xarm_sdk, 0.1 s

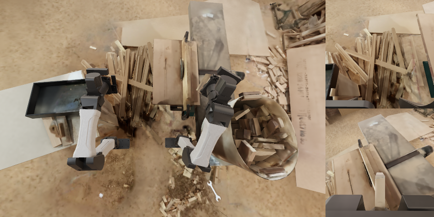R 289 -300 371, 76 -25 -60, -41 -90 -15, 13. L 340 222 222, 73 -1 -68, 0 -100 1, 73. Camera 51 -23 972, 20 -9 -97, -2 -100 9
right.set_servo_cartesian([289.4, -300.2, 371.2, -166.2, -52.0, -35.5])
right.set_gripper_position(155)
left.set_servo_cartesian([339.8, 222.2, 221.6, 179.1, -46.9, 0.8])
left.set_gripper_position(837)

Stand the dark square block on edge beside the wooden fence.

right.set_servo_cartesian([337.3, -279.2, 326.9, -179.9, -47.4, -11.8])
right.set_gripper_position(0)
left.set_servo_cartesian([339.8, 222.2, 221.4, 179.2, -46.8, 0.8])
